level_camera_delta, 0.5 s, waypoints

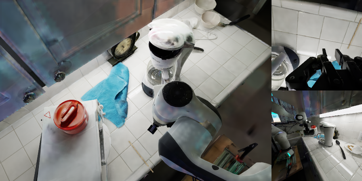R 83 721 228, -3 99 11, -63 7 -78, 27. Camera 907, -1 89 46, 100 1 0

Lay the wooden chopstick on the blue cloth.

R426620398486526498498
